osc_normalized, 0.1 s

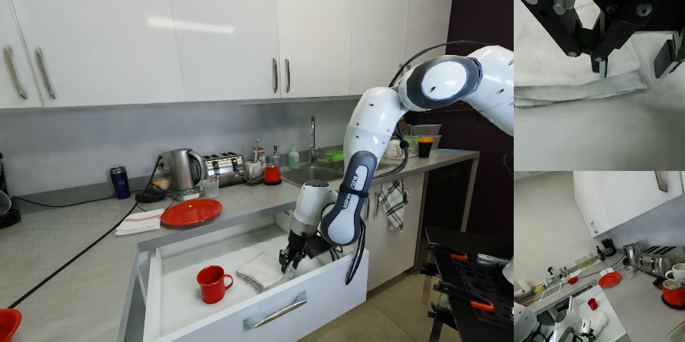R 624 109 -148, 28 6 -96, -40 -90 -17, 52. Camera 371 700 380, 51 -83 -24, -86 -50 -8

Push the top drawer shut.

[-0.033, 0.018, 0.104, -0.016, -0.012, 0.003, -0.18]
